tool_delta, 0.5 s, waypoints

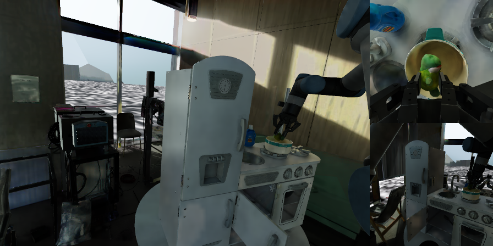R 506 209 886, -24 97 1, 96 23 -17, 27. Camera 780, 2 21 98, 100 -8 0

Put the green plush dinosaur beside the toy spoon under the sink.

R447522474526541465481
